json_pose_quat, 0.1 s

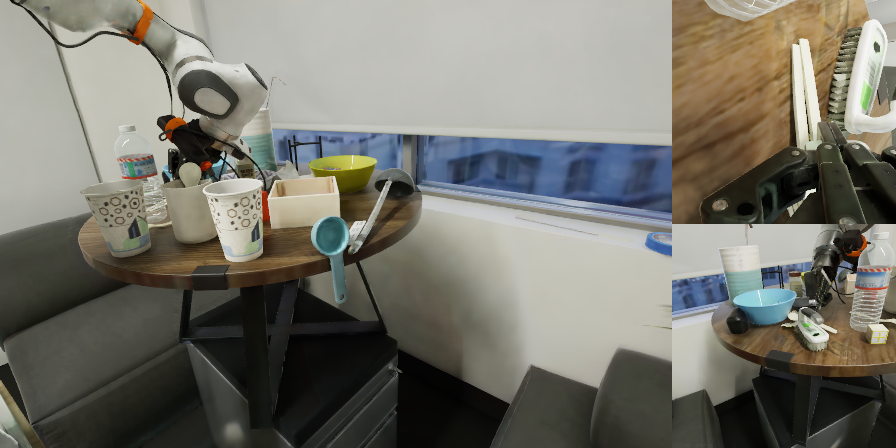R 491 210 32, -34 62 -70, -9 72 68, 3. Camera 72 -587 246, 74 55 -37, 58 -81 -5
{"arm": {"position": [0.491, 0.210, 0.032], "rotation": [0.147, 0.105, -0.917, -0.357], "gripper": 0.003}}

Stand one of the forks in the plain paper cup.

{"arm": {"position": [0.498, 0.216, 0.019], "rotation": [0.137, 0.107, -0.916, -0.361]}}
